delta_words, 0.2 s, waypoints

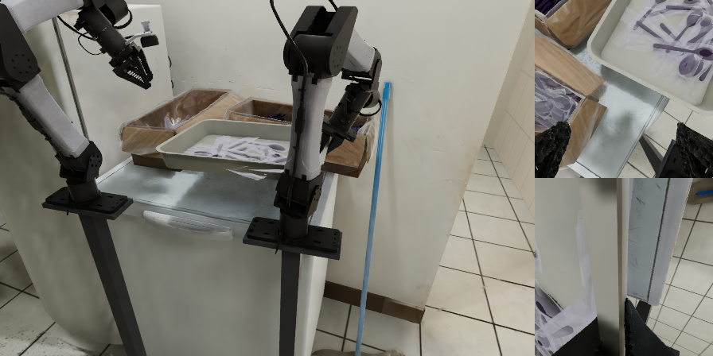R 146 386 805, -41 91 2, 88 40 -26, 9. L -319 212 895, 55 83 12, 23 -1 -97, 93. Camera 542, 0 50 87, 100 0 0

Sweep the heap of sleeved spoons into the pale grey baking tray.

R right 13 down 26 away 23 tipaway 4 cw 9 tipright 3 close 9 L near 1 tipaway 0 open 1
